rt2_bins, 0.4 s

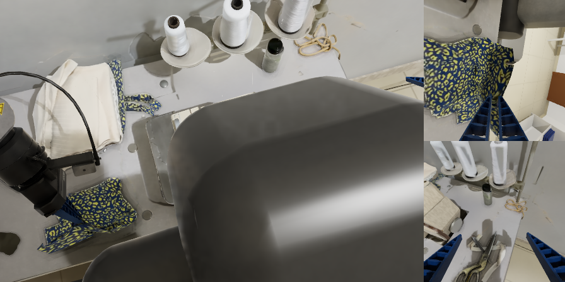R 242 -409 243, 75 31 -59, 40 -92 1, 101. L 210 287 125, -58 -26 -77, -78 -12 62, 9. Camera 55 31 918, 29 -8 -95, -29 -96 0

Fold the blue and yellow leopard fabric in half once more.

0 128 128 128 128 128 128 0 162 131 110 130 115 151 255
